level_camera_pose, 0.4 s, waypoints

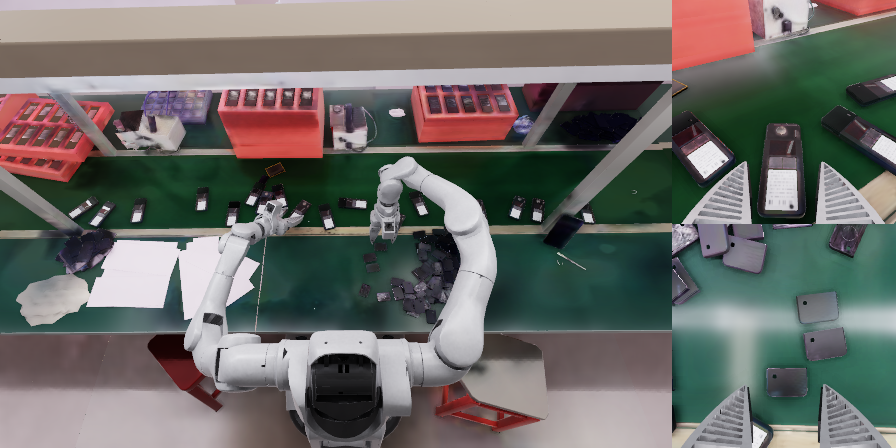R 149 1213 629, 1 100 -9, -100 0 -2, 66. L -206 1226 760, 39 64 66, 86 -1 -51, 66. Camera 1269, -2 86 50, 100 3 0
R537803407501600491400500498066 L449806440539564566586499449066

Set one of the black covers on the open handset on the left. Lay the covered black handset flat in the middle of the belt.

R537809406501600491400500499060 L451810445540564565586499449060
